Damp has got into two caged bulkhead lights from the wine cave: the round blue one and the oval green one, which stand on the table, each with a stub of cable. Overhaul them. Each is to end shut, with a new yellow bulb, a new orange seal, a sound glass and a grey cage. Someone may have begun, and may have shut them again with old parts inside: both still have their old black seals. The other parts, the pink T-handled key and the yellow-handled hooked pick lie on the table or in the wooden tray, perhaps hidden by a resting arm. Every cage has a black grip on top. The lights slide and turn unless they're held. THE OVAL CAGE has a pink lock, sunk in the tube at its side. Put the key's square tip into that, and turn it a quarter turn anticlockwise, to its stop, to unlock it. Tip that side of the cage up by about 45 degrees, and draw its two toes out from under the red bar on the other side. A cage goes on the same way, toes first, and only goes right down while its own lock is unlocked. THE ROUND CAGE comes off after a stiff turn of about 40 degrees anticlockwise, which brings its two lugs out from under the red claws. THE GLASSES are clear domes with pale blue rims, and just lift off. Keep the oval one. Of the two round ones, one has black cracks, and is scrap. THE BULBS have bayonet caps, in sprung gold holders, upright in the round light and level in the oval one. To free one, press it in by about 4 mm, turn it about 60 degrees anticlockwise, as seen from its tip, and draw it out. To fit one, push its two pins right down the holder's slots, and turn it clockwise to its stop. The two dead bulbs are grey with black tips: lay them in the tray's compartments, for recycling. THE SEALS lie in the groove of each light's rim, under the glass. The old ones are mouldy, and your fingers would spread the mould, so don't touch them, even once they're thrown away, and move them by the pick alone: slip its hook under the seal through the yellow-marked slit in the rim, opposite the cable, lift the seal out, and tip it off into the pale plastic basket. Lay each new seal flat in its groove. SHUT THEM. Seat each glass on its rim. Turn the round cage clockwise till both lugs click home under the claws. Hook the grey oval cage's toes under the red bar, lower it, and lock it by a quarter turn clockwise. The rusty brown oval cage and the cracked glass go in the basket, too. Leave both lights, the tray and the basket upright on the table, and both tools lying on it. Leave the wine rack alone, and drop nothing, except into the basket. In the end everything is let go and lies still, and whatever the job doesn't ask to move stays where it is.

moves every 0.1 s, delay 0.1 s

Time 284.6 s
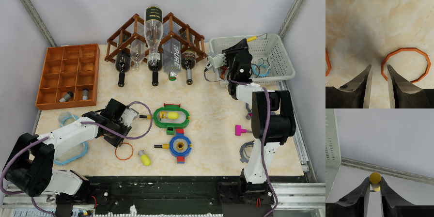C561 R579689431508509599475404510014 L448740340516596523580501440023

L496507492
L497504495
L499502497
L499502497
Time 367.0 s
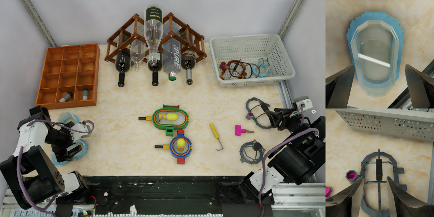C561 R604718366464517592593508535034 L399734330524596511543500410076

L499503502
L499504502
L499503501
L498503500
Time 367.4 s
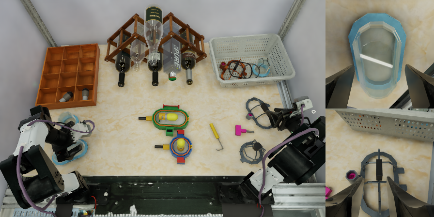C561 R604718366464517592593508535034 L399735331524596512543500410076

L498501500
hold
hold
hold
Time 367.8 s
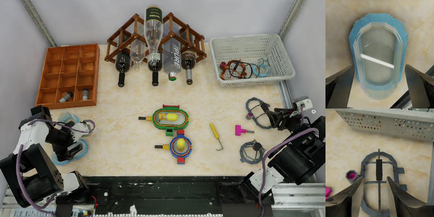C561 R604718366464517592593508535034 L399735331524596511544500410076

hold
hold
hold
L500500500500500500460
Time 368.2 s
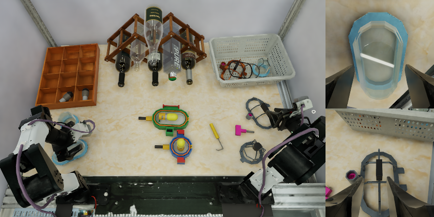C561 R604718366464517592593508535034 L399735331523597511544500410076

L500500500500500500460
L500500500500500500460
L500500499500500500460
L500500499500500500460
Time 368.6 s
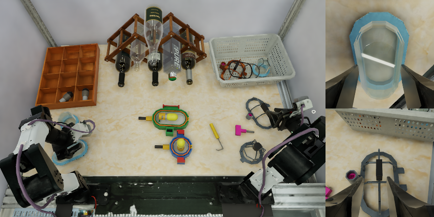C561 R604718366464517592593508535034 L399735331523597511544500410063

L501500499500500500460
L500491499
L500482500
L509465503501501500490
L517449508502503501490
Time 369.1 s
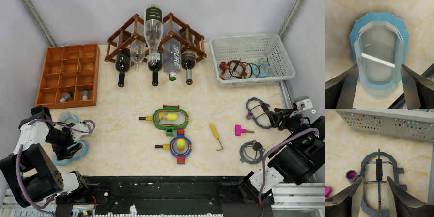C561 R604718366464517592593508535034 L399734330524597510544499410063

L535443516503505501490
L550446516501506500490
L553459511499504499490
L547468507497501498490
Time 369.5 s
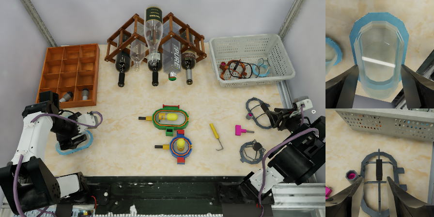C561 R604718366464517592593508535034 L410720337523597511533503405063

L539473508498498499490
L526479507499496500490
L529482511500498500490
L531484512501499500490
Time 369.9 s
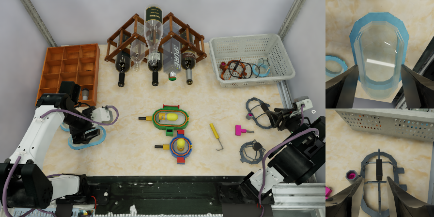C561 R604718366464517592593508535034 L423714338525597507528499404063

L538483517501501500490
L532484516
L532487517503500499490
L533489518503500499490
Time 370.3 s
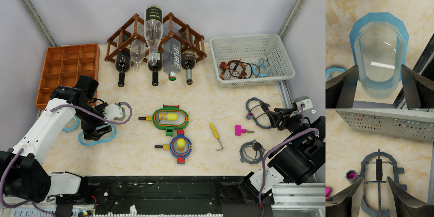C561 R604718366464517592593508535034 L434712340524597503524497403063

L541489522504502499490
L535489522505501498490
L536490523506501498490
L537490522506501498490
